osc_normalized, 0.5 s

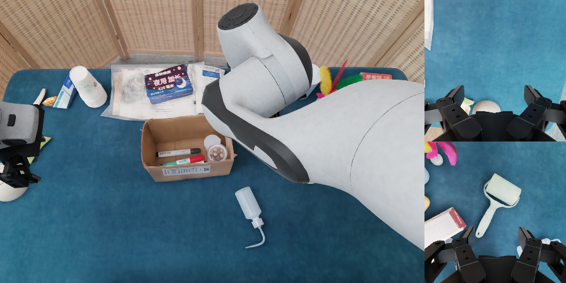R 459 -160 216, -14 -37 -92, -97 -12 19, 61. L 335 379 256, 0 0 -100, -99 -13 0, 85. Camera 151 -7 872, 36 0 -93, 3 -100 1

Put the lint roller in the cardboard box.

[0.001, 0.001, -0.421, -0.094, -0.118, -0.349, -0.45, 0.001, -0.002, 0.000, 0.000, 0.000, 0.000, -1.00]
